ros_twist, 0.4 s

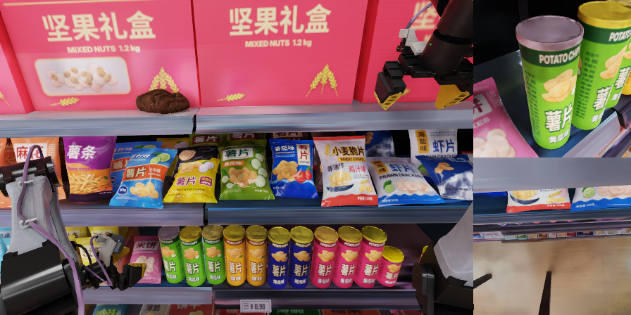R 270 -330 318, 47 -2 -88, -3 -100 0, 93. L 336 339 -149, 75 -60 -26, -62 -78 1, 93. Camera -238 -4 427, 92 4 -40, 3 -100 -3

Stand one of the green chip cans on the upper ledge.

right_twist: {linear: {x: 0.000, y: 0.000, z: 0.000}, angular: {x: 0.00, y: 0.00, z: 0.00}}
right_gripper: {position: 0.093}
left_twist: {linear: {x: 0.061, y: -0.009, z: -0.050}, angular: {x: -0.06, y: -0.06, z: -0.09}}
left_gripper: {position: 0.093}
